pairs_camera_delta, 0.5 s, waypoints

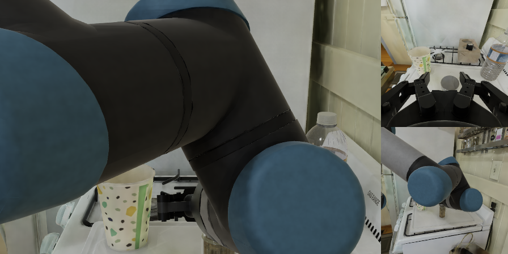R 24 88 551, -13 14 98, 99 -3 14, 64. Camera 429, 0 -96 -27

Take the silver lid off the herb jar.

position x=+10 y=+24 z=+21 rotation rx=-0.2 ry=+0.0 rz=-0.1 grip=-1
